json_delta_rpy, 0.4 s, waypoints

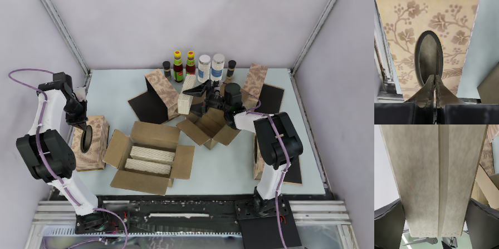R 404 -50 218, 46 89 -9, -27 4 -96, 70. L 360 378 140, 17 1 -99, 4 -100 -1, 0. Camera -139 -14 951, 50 -3 -86, -8 -100 -1

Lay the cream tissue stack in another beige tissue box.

{"right": {"position": {"x": 1.2, "y": -1.7, "z": 8.0}, "rotation": {"roll": 0.4, "pitch": -2.1, "yaw": -0.5}, "grip": 0.74}, "left": {"position": {"x": 8.9, "y": -18.1, "z": 40.9}, "rotation": {"roll": -9.6, "pitch": 0.3, "yaw": 0.0}, "grip": 0.61}}
